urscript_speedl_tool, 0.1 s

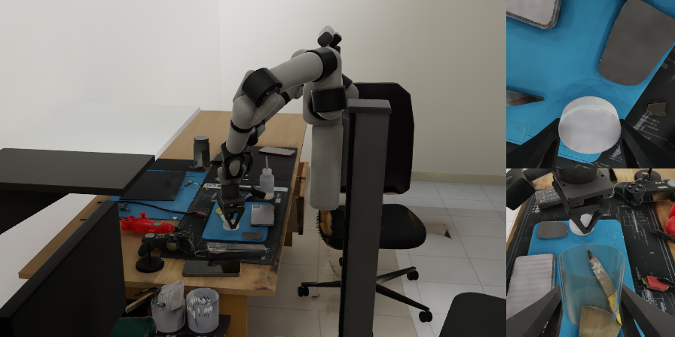R -63 700 1839, -12 51 -85, -99 0 14, 45. L -69 786 1665, 1 100 2, 29 1 -96, 48. Camera 824, 0 34 94, 100 0 0

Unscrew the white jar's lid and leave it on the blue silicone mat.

speedl(in_tool([0.000, 0.000, 0.000, 0.00, 0.00, 0.00]), a=5) # right
rq_move(185) # right
speedl(in_tool([0.001, -0.001, 0.051, 0.00, 0.01, 0.03]), a=5) # left
rq_move(148) # left
